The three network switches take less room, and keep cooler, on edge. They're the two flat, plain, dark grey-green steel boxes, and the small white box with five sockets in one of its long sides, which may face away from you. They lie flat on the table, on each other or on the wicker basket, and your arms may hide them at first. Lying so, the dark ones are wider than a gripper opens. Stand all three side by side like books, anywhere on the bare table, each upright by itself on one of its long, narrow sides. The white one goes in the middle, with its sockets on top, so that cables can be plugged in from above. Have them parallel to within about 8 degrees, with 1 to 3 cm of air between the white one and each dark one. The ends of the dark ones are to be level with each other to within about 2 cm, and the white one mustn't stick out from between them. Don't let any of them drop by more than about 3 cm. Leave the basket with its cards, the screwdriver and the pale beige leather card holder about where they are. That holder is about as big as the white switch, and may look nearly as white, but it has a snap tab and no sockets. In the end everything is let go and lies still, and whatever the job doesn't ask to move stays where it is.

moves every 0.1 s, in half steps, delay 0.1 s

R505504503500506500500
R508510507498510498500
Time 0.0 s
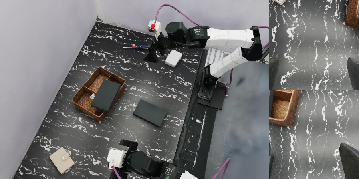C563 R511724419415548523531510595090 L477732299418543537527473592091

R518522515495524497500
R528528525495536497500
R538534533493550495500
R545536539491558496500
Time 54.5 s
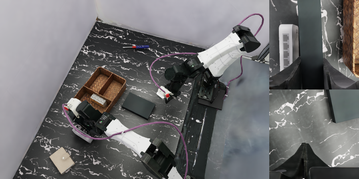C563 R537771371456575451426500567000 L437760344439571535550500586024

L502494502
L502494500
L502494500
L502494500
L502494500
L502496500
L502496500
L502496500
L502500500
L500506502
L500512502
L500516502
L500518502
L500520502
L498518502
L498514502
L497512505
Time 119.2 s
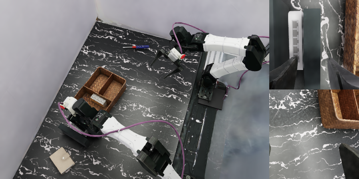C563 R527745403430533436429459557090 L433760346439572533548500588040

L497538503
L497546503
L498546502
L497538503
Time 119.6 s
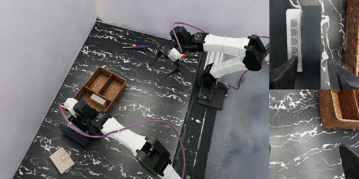C563 R527745403430533436429459557090 L433764346440572533548500588040

L497528503
L497520503
L497514505
L497512503
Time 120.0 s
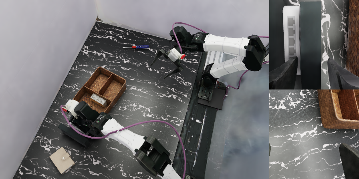C563 R527745403430533436429459557090 L433767346439572533548500588040

L497510503502500502460
L498510502502500502460
L498510502502500500473
L498510502502500500477
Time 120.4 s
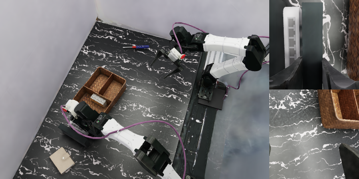C563 R527745403430533436429459557090 L433767346439572533548500588023

L498510502502500500477
L498510502502500500477
L498506502
L498502502
L499492504
L497484507
L493480514
L490474521
L487474523
L487474523
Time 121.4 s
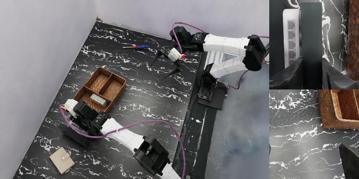C563 R527745403430533436429459557090 L432767347440573533548500588023

L489472525
L492472520
L495472522
L496472519
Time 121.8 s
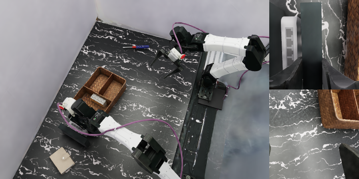C563 R527745403430533436429459557090 L430767348440573533547500588023

L496472519
L498472519
L499472515503502505490
L499472515503502505490
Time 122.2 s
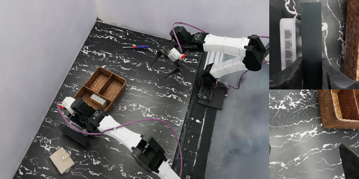C563 R527745403430533436429459557090 L430767349440573532547500588023

L499472515503502505490
L499472515
L499474513503502505490
L495476507
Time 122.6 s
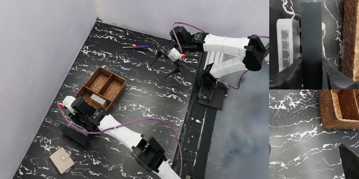C563 R527745403430533436429459557090 L431766351440573533549500587023

L492480500
L493484495
L493486495
L495490495
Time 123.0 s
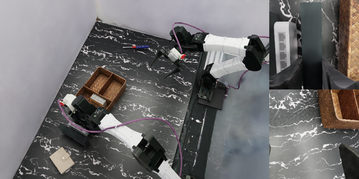C563 R527745403430533436429459557090 L431765351440572534549500587023

L495490495
L497490497
L498490498
L498490498
L498490498
L498490498
L498490498
L498492498
L498492498
L498492498
L498492498
L498492498
L498492498
L498492500
L498492500
L498494498
hold
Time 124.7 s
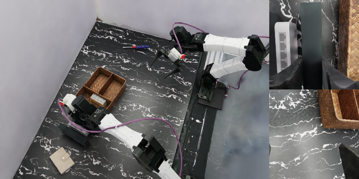C563 R527745403430533436429459557090 L431764351440572534549500587023

hold
hold
hold
hold
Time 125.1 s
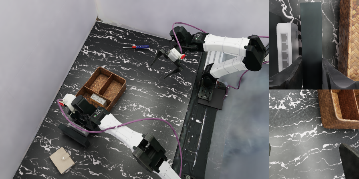C563 R527745403430533436429459557090 L430763351439572534549499587023

hold
L502506502
L502510502
L502516502
L502526500
L504532499
L504536499
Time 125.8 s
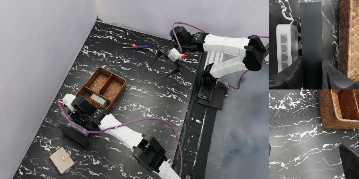C563 R527745403430533436429459557090 L430764352439571535549499587023

L504532499
L502530500
L504528499
L502530500
